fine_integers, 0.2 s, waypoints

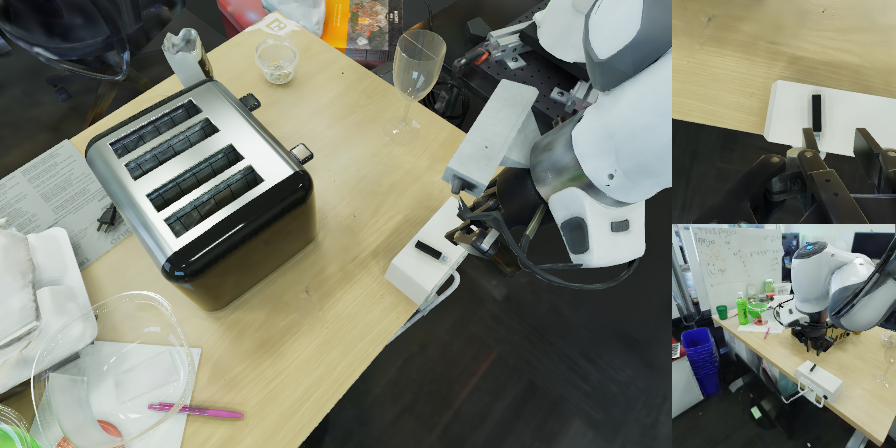R 549 140 170, 10 -31 -95, -96 -27 -2, 33. Camera 831 204 632, -30 -34 -89, -75 66 1
54900,13981,17010,23327,-17682,4051,3317

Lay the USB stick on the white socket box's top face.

54713,14364,16808,23557,-17482,3743,3329
